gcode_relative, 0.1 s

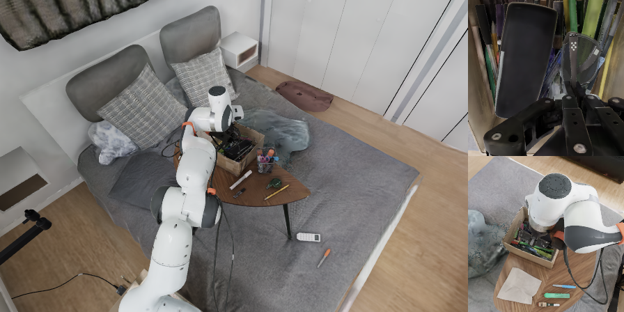R 768 252 114, 21 -2 -98, 4 100 -2, 6. Camera -7 -262 1094, 54 34 -77, 53 -85 0

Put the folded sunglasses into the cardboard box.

G91 G1 X-0.1 Y0.2 Z-6.6 A0.1 B0.3 C0.1 S0.1
